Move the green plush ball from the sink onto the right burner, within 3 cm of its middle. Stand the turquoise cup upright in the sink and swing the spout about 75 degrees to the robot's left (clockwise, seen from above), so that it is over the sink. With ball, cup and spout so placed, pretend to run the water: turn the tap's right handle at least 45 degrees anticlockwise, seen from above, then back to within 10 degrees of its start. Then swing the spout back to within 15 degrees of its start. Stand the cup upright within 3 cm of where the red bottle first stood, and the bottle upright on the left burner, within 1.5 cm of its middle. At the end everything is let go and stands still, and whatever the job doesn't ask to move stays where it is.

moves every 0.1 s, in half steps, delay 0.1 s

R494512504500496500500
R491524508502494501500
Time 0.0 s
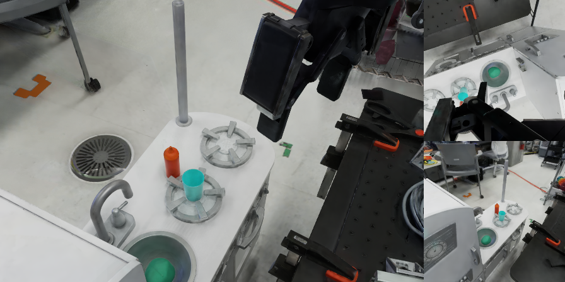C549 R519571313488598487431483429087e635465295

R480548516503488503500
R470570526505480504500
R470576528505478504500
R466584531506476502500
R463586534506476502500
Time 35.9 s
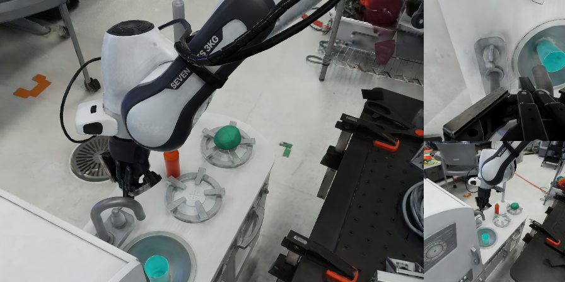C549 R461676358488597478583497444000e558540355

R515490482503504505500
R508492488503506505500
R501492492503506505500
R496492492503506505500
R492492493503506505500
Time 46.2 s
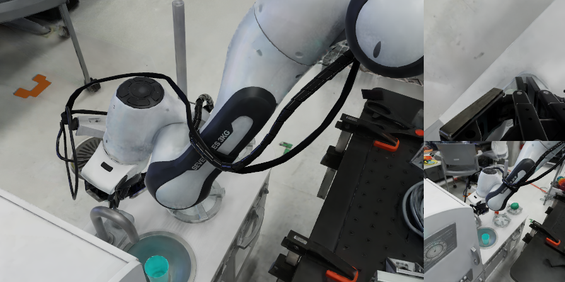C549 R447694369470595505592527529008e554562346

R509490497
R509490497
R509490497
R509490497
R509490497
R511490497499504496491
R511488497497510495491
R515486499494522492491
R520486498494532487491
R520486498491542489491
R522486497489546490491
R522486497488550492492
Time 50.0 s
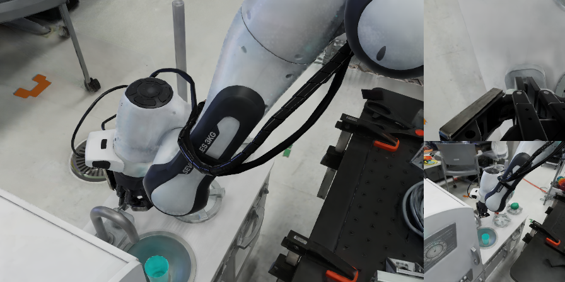C549 R453694368474596504574523436018e550555342

R502500501500500500516
R503500499501498498508
hold
hold
hold
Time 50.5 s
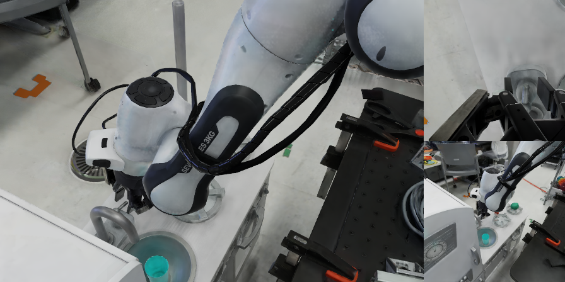C549 R453694368474596504573523436034e550555342

hold
hold
hold
hold
hold
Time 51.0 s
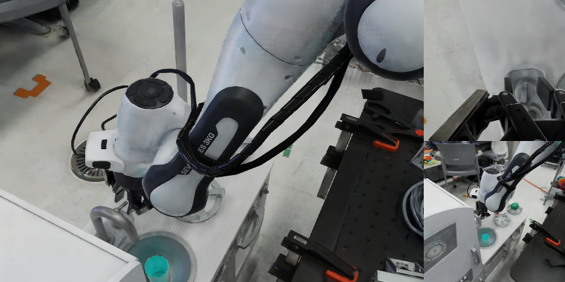C549 R453694368474596504574523437034e550554341

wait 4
R504486499
R506474500
R525444489498500499465
R542420480497500501465
R564420467495498503468
R581428453492498504478
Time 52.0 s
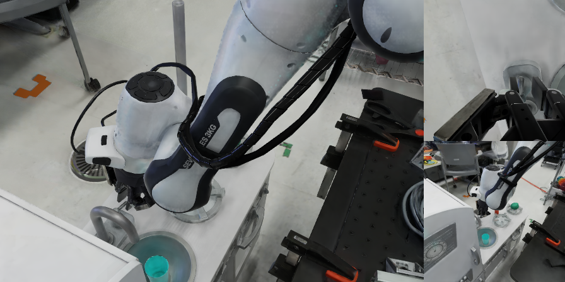C549 R456688366474597504575523438013e550546342

R594440445491498503487
R577456454492498504500
R573460446490498505500
R568458441490496505500
R572456431489494507500
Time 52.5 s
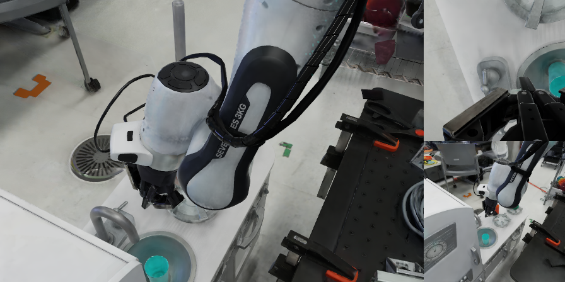C549 R468682360474597501575520437000e551533343

R553460442491494508500
R541458429489494509500
R530458417489492509500
R521460412488492511500
R502464406488490511500
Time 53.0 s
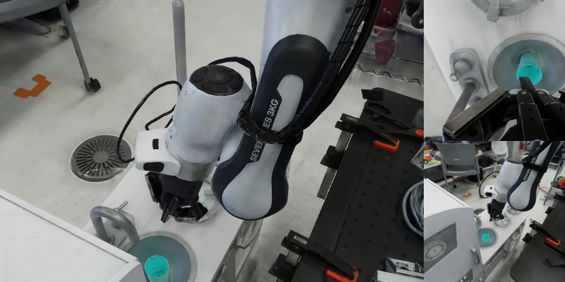C549 R479678348473596495576518438000e553525344

R484468402488492511500
R473472411491492509500
R453476415491492509500
R437480418490494511500
R438484433491496509500
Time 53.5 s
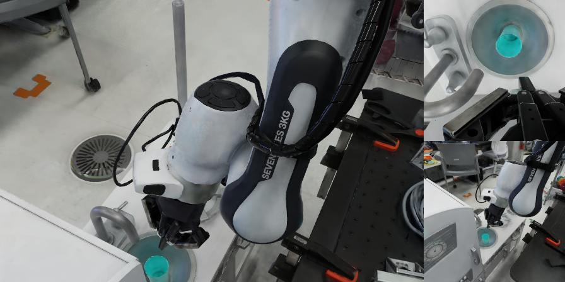C549 R477676333471595488579516441000e553523342

R420488463493498508500
R405496489496500505500
R416502499496502505500
R409504514496502505500
R404508521496502505500
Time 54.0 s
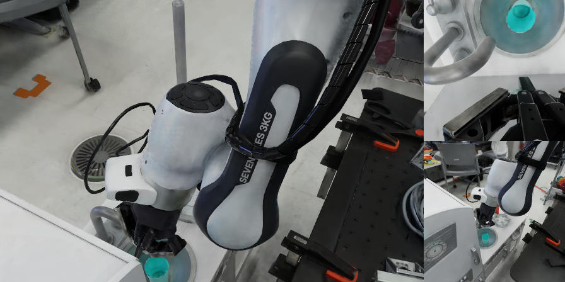C549 R467673330470594486579517442000e552525341

R422508539496502505500
R440506554496502505500
R475506563496500507500
R501506568496500507500
R511504569496500507500
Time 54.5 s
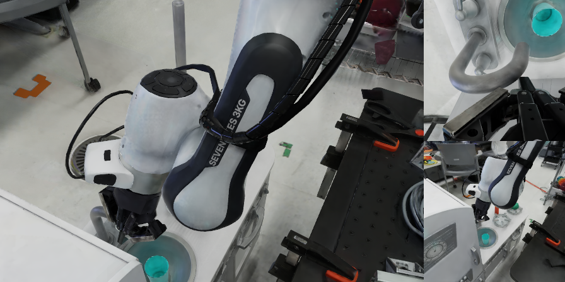C549 R461674340470595487579517440000e553529345

R511502569496498505500
R503498543496496505500
R491494539496496505500
R482494534496496507500
R477494537496496507500
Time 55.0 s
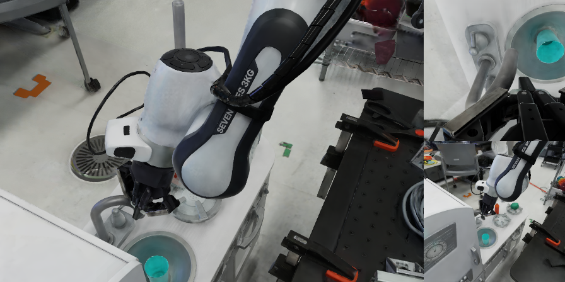C549 R465675351471595487578516440000e557530351

R475496530497498508500
R471496530498498506500
R468498525498498506500
R465498522498498506500
R465498522497498508500
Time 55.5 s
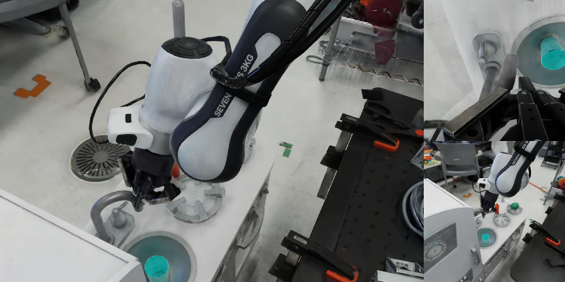C549 R465675356471595486579515440000e559531355

R467498523497498508500
R471500518497498508500
R471500518497498508500
R470498520500498506500
R472498516500498506500
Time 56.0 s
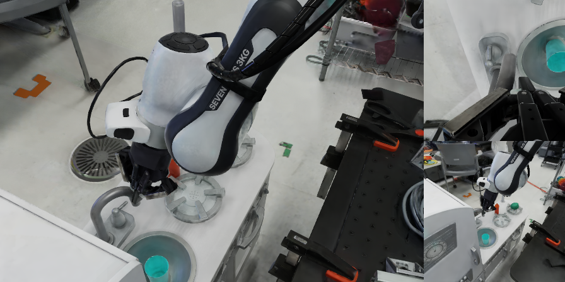C549 R463675359471594486578515440000e560532356

R473498512500498506500e513526519
R476498509498498506500e513524519
R477498507498500506500
R478498509498502506500
R477496507498502506500
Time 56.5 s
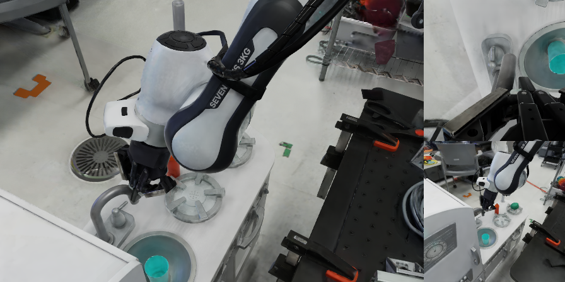C549 R462675360470594486580516442000e560534357

R479498506498502506500
R486500504
R493502502
hold
hold
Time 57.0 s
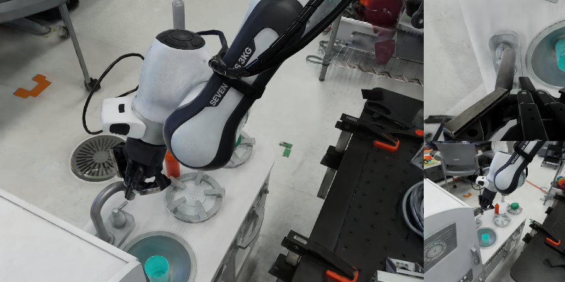C549 R460675361468593485579518441000e561536358

hold
hold
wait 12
R511498491
R522498484
R534498492499506497540
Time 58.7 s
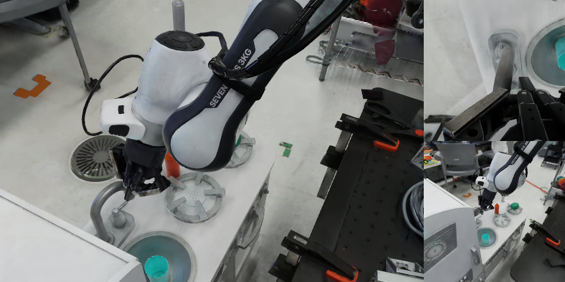C549 R460675359468593485579517441000e561536358

R545496504499512496540
R546496539498524493540
R545494566497532491540
R537492567497530491540
R536494575495534490540
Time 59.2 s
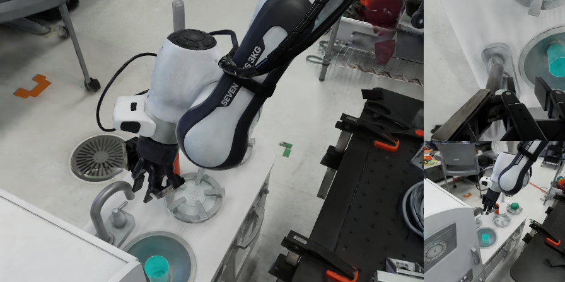C549 R467675366470595488571514431038e562533359

R537496578494536487534
R535498571494534487525
R533498577492536487516
R532500580492538487507
R528502575491534489500
